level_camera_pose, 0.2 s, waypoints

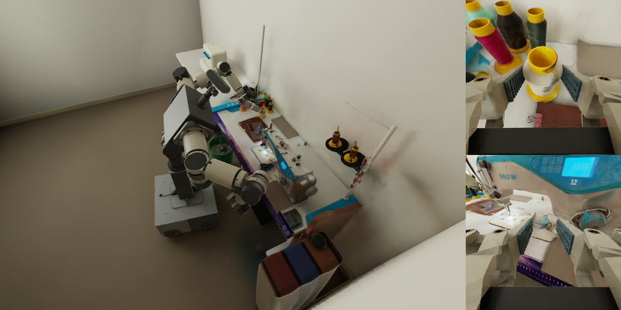R 199 1120 793, 66 34 67, 72 0 -70, 36. L 249 1194 1506, 63 64 44, 57 0 -83, 50. Base. Head 40 44. Camera 1254, 0 76 65, 100 0 0
R550780448566534567572500430036 L562798627563564544557500417050 B500500500 E500500

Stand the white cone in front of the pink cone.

L562797626563564544557500418008
